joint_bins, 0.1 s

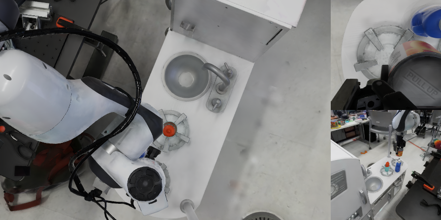R joints -5 58 -7 -95 10 149 -16, 617 -123 167, -7 0 -100, 2 100 0, 64. Camera 646 -46 1311, -4 9 -100, 91 41 0

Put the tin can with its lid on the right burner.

126 137 128 138 128 127 127 70
